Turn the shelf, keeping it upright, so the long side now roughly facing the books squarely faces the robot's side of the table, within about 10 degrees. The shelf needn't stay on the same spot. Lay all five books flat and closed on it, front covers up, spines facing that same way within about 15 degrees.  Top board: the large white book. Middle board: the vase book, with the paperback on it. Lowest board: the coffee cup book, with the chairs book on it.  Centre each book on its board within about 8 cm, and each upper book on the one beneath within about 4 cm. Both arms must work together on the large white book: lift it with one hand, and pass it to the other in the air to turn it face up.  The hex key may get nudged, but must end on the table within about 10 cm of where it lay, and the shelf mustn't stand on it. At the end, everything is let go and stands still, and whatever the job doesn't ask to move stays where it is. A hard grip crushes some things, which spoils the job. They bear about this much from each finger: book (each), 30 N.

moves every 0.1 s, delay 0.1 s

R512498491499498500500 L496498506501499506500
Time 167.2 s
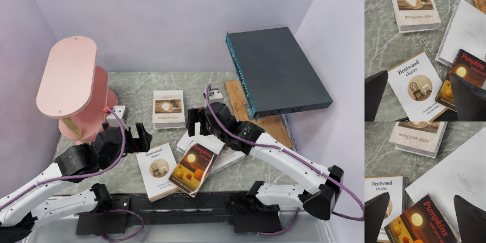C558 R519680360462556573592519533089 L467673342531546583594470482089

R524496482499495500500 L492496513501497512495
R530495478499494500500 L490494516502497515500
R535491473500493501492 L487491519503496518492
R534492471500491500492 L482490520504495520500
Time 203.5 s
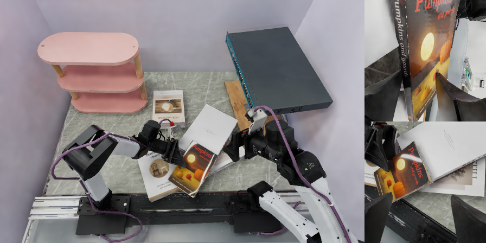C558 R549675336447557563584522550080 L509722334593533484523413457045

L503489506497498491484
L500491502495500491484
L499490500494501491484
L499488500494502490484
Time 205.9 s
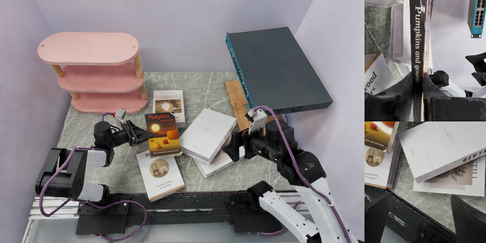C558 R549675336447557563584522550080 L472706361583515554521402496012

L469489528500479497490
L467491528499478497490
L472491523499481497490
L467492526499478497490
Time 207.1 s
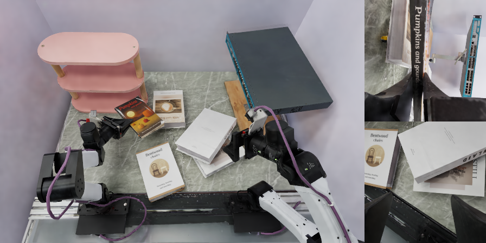C558 R549675336447557563584522550080 L447708378544523587517403517012

L463493528503478499490
L464488528505479500490
L464487529506479500490
L470482526508483500490
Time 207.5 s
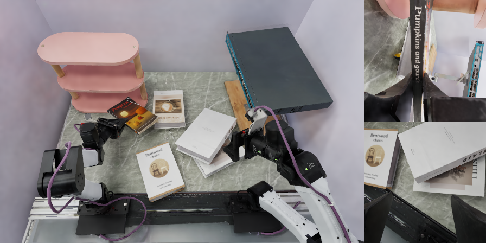C558 R549675336447557563584522550080 L439713382528530591514405526012

L473478526509485500490
L475476524510487500490
L476475525510487500490
L477476523510487500490
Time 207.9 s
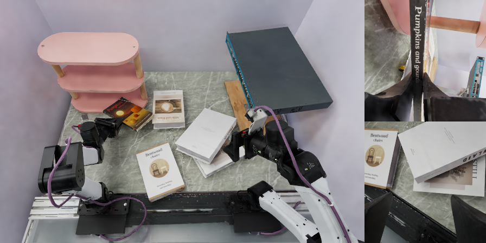C558 R549675336447557563584522550080 L434715385519532593512406530012

L478476522510488501490
L480476521510489500490
L481475521511490500490
L481475521511490500490
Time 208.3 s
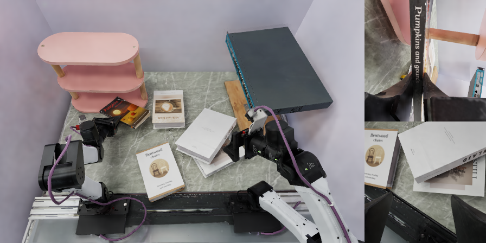C558 R549675336447557563584522550080 L431717387512534593511406533012

L483474519511491500490
L485471519512493500490
L487469518513494500490
L488470517513495500490
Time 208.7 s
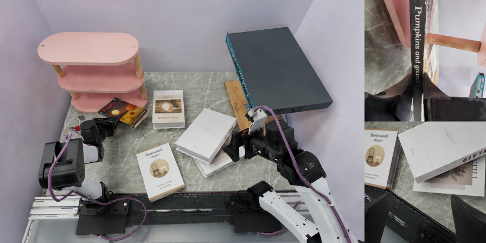C558 R549675336447557563584522550080 L429718388508535593511407534012

L489471516512495500490
L489471516512495500490
L490471515512495500490
L493475511511497500490
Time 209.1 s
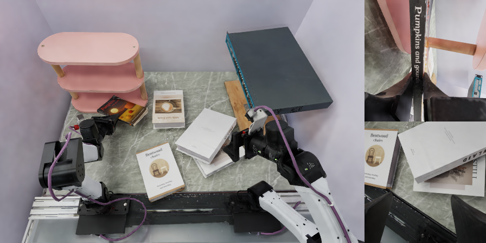C558 R549675336447557563584522550080 L428715390506533594510406532012

L496483507508498500490
L499490503505499500490
L500494502
L501497500
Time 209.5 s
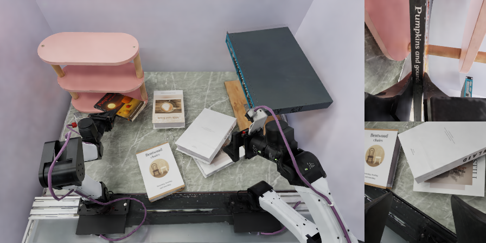C558 R549675336447557563584522550080 L426711392503525597508404525012

hold
hold
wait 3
L488504504499494501490
L475506509498488501490
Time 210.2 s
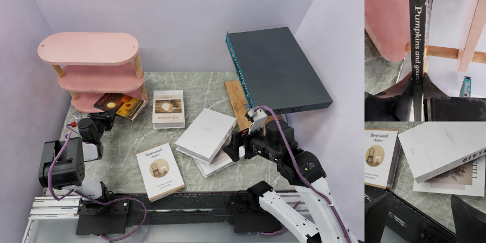C558 R549675336447557563584522550080 L426710392503524597508403524012

L466510516497482501490
L460511521497478500490
L461513526497476500490
L464513528497476500490
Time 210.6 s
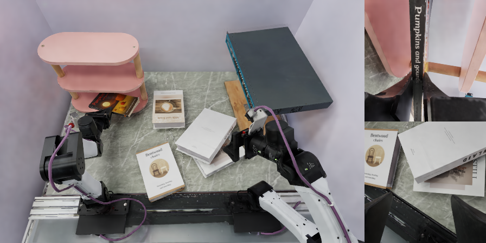C558 R549675336447557563584522550080 L418713397489527596506404528012

L471516526498479500490
L480518522499483500490
L489523514499489499490
L494524508500493499490
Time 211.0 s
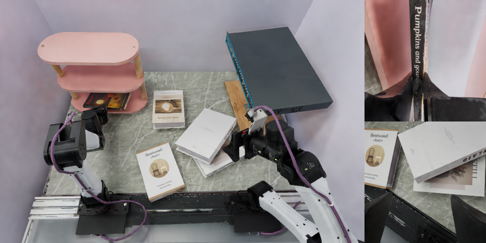C558 R549675336447557563584522550080 L410719404471531591500405532012

L496519503501496500540
L497514501502497500540
L499518497500498500539
L500523494498499500507
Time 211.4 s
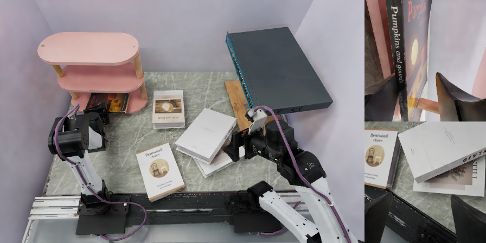C558 R549675336447557563584522550080 L409723406468528590499404530051

L501527492497499500500
L501529489496499500500
L501525489495499500500
L501521489495499500500
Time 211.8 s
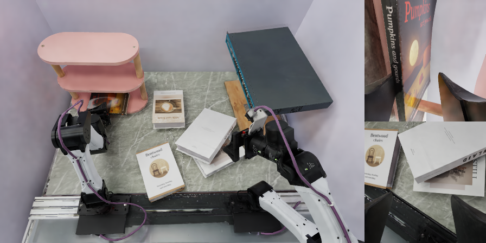C558 R549675336447557563584522550080 L408726407468525591498403526056

L502517481495500500500
L503513475496501500500
L503512473496501500500
L503512476496501500500
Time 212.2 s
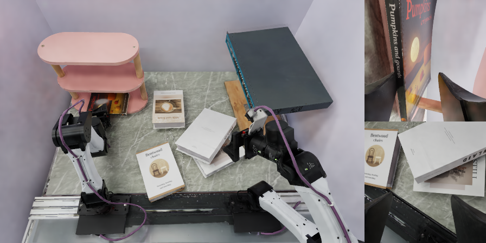C558 R549675336447557563584522550080 L409727403467524591498403525056

L502510480496501500500
L501512481494500500500
L501514481493500500500
L501516481492501500500
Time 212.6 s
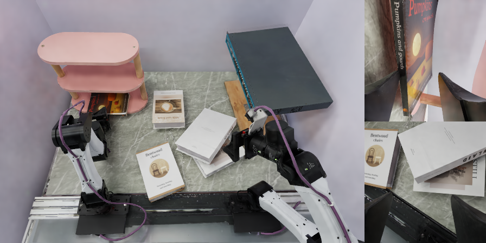C558 R549675336447557563584522550080 L409727400467523592499403524056

L501516481492501500500
L501516481492501500500
L502515483492501500500
L503514486492501500500
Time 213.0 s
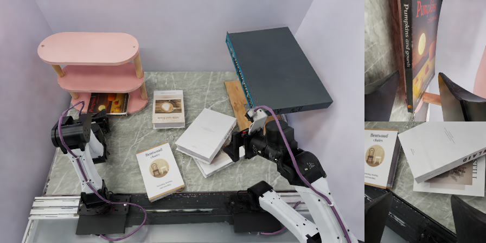C558 R549675336447557563584522550080 L408728397466524591498403525056

L502513488493501500500
L502514489493501500500
L503515489492501500500
L503516489492501500500
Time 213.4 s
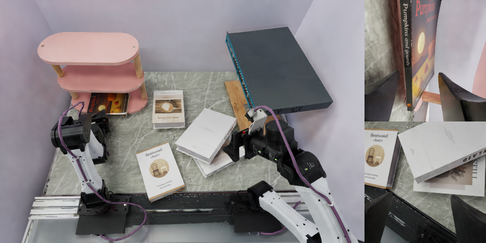C558 R549675336447557563584522550080 L408728397466524591498403525056

L502515490492501500500
L502513493493501500500
L501510496495501501500
L501507497497501501500
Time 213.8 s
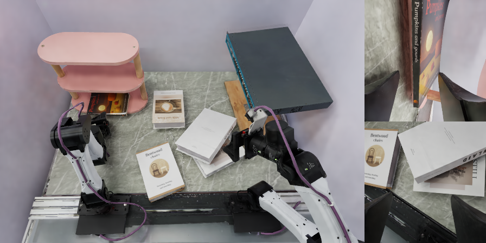C558 R549675336447557563584522550080 L409730394467528590498404529056

L500504499
L500503499
hold
hold
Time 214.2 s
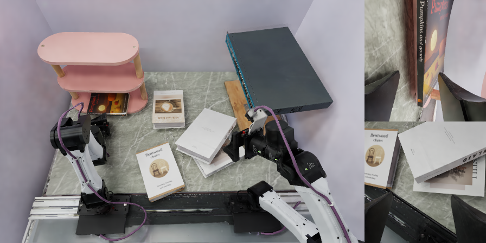C558 R549675336447557563584522550080 L409731394467530590499405531056

hold
L508495498499507502495
L515489496497515505495
L522485493497522507492
L526480493498526508495
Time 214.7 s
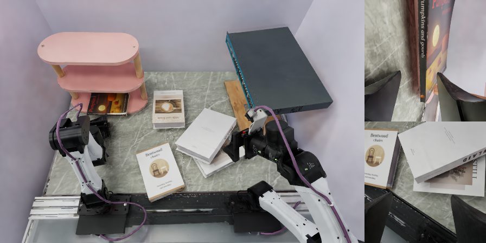C558 R549675336447557563584522550080 L411730393472531591503406533051

L530486491497528509492
L533495488494529509495
L534500486494530509492
L533502486495530509495
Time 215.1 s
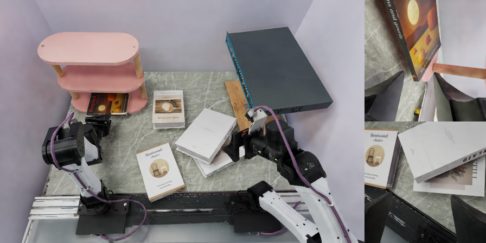C558 R549675336447557563584522550080 L417724391492530595519407531042

L532504487496530508492
L532503488497531508495
L531500491499531508492
L530496493501531508494
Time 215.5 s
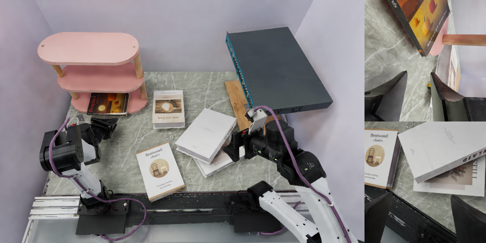C558 R549675336447557563584522550080 L425726387515535592533410529033

L529497492502531508491
L529499491502531508495
L529500489502531508492
L529501489502531508495
